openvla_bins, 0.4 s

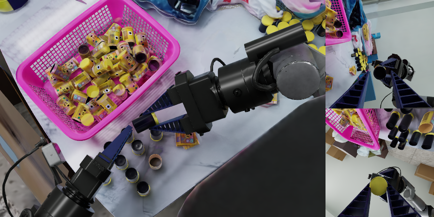R -23 22 716, -85 29 44, 40 90 18, 30. L -70 44 709, 55 -82 19, 8 -18 -98, 46. Camera 899, 0 -33 -94

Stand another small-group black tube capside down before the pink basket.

128 127 128 128 128 128 47 136 125 130 127 127 128 115
